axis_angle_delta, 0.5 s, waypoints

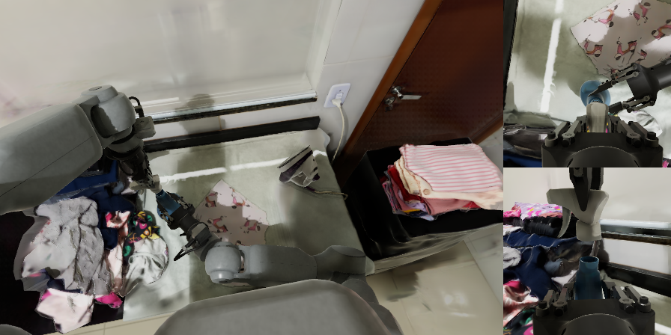R 473 189 166, 79 57 -22, 59 -81 0, 41. L 474 188 282, 0 0 -100, -98 -19 0, 31. Camera 104 -32 958, 47 -9 -88, -18 -98 0

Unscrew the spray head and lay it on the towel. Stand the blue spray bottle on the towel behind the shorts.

right position: 0.3 -0.3 0.4; rotation: 0.71 -0.70 -0.07 0.5; gripper: 1.5
left position: 0.0 0.1 0.1; rotation: -0.23 -0.96 0.16 0.4; gripper: 0.9
